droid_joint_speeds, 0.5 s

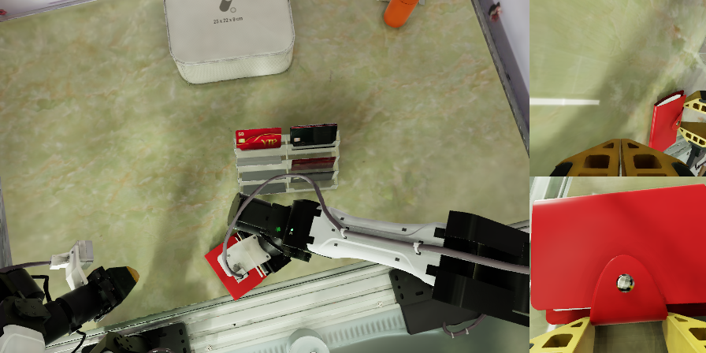R joints 61 106 57 -24 -20 -47, 131 42 18, -17 41 -89, 93 36 -1, 42. L joints 33 65 27 -63 40 17, 141 271 67, 24 -61 -76, 28 -70 66, 0. Camera 144 17 808, 16 -4 -99, -23 -97 0

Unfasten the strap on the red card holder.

[0.06, 0.29, 0.44, -0.13, 0.02, 0.06, 0.79, 0.00, 0.00, 0.00, 0.00, 0.00, 0.00, 1.00]
